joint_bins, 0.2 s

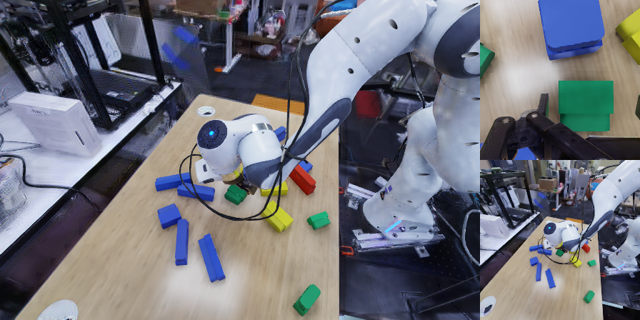R joints 9 21 0 -121 -24 128 -41, 519 27 59, -16 -35 -92, -92 39 1, 87. Camera 467 513 693, 7 -69 -72, -98 -16 5

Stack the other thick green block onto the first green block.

131 128 125 128 129 128 127 254
